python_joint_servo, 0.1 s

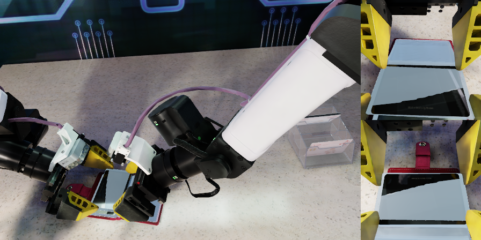R joints 53 109 47 23 -21 -17, 222 92 32, 14 79 -60, 98 -18 -1, 84. L joints -4 110 47 -38 62 102, 233 142 30, -16 -87 -47, -98 18 1, 95. Camera -125 -4 495, 75 -3 -66, -7 -100 -4
right.servo_j([0.923, 1.910, 0.814, 0.403, -0.359, -0.289])
right.gripper.move(0.084)
left.servo_j([-0.064, 1.917, 0.816, -0.665, 1.081, 1.783])
left.gripper.move(0.095)

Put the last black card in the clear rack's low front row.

right.servo_j([0.923, 1.910, 0.814, 0.404, -0.359, -0.289])
right.gripper.move(0.081)
left.servo_j([-0.064, 1.924, 0.820, -0.671, 1.081, 1.786])
left.gripper.move(0.096)
